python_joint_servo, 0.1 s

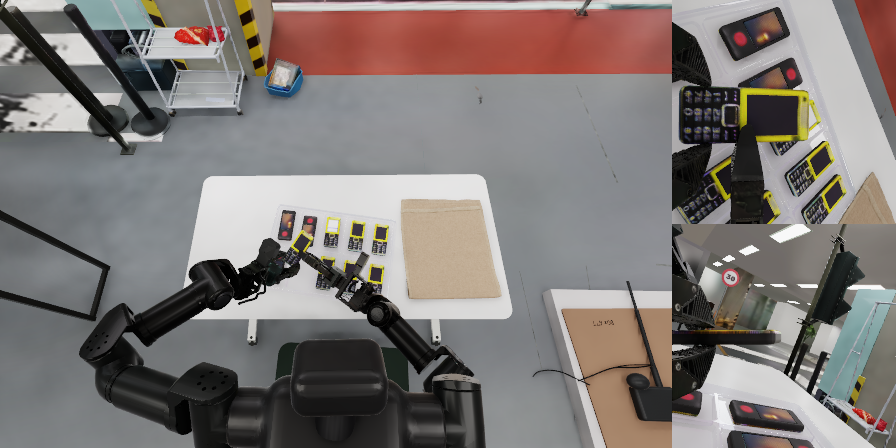R joints -13 -16 45 -86 -83 8 14, 464 136 125, 59 81 -1, 30 -22 -93, 16. L joints -44 72 -63 -124 80 36 20, 445 175 116, 55 -39 -74, -57 -82 1, 55. Camera 66 -10 1243, 42 3 -91, 3 -100 -2
right.servo_j([-0.236, -0.278, 0.778, -1.492, -1.452, 0.140, 0.246])
right.gripper.move(0.016)
left.servo_j([-0.775, 1.256, -1.098, -2.170, 1.397, 0.633, 0.343])
left.gripper.move(0.055)

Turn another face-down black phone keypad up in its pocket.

right.servo_j([-0.216, -0.309, 0.777, -1.527, -1.461, 0.136, 0.247])
right.gripper.move(0.042)
left.gripper.move(0.045)
